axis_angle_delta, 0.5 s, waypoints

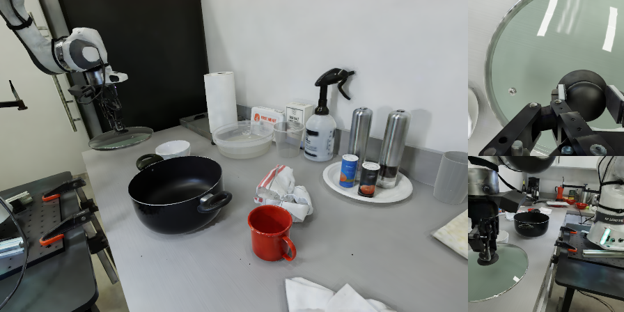R 388 323 149, 0 0 -100, -24 97 0, 45. Camera 248 -681 409, 51 74 -44, 80 -60 -9

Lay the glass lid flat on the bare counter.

position: 0.5 7.4 -4.1; rotation: 0.06 -0.03 1.00 1.6; gripper: 0.5
